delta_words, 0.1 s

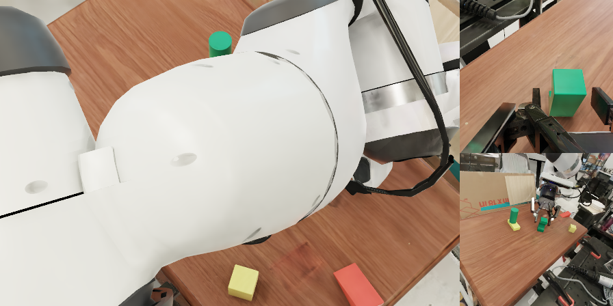R -10 775 392, -79 61 9, 11 -1 99, 58. Camera 812, 0 90 44, 100 0 0

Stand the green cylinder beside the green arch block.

R left 1 up 44 near 1 tipnear 1 tipright 6 close 1
